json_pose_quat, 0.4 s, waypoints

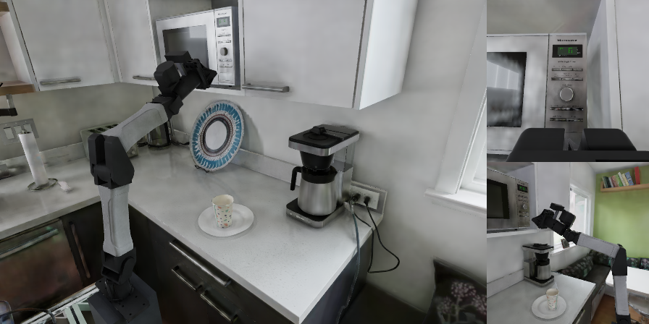R 510 76 575, 88 2 47, 3 -100 0, 0. Camera -212 -673 657, 70 60 -38, 64 -76 -3
{"arm": {"position": [0.510, 0.076, 0.575], "rotation": [0.011, -0.517, -0.008, -0.856], "gripper": 0.000}}

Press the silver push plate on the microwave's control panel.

{"arm": {"position": [0.539, 0.075, 0.579], "rotation": [0.012, -0.507, -0.007, -0.862]}}
